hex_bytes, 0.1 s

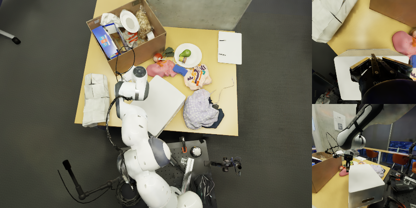R -117 1225 425, -10 99 7, 63 1 78, 0. Camera 1428, 0 97 25, 100 0 0

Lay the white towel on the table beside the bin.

7FD803804800800800FFF
